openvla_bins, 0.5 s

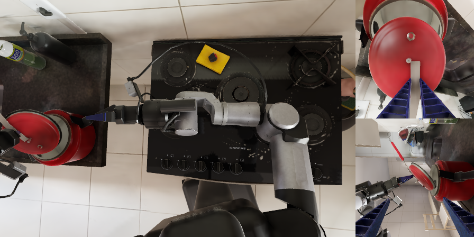R -252 -3 677, -99 -2 16, 16 2 99, 103. L -533 54 702, -11 -21 97, -83 55 3, 18. Camera 896, -15 -7 -99

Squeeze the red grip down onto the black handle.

128 128 128 128 128 128 255 130 130 135 129 129 130 0
